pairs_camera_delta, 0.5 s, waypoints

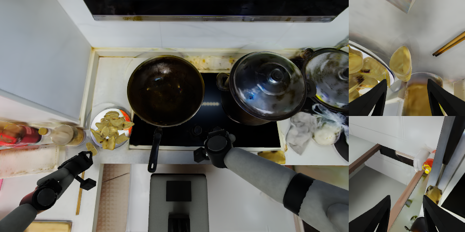R 206 173 568, 42 65 63, 3 -70 71, 39. L -390 177 665, -7 -24 97, -86 51 6, 49. Camera 763, 0 -25 -97

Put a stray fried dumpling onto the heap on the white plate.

R: position x=+0 y=+0 z=+0 grip=+1 | L: position x=+4 y=-8 z=+54 rotation rx=-5.1 ry=+2.1 rz=+5.4 grip=+1
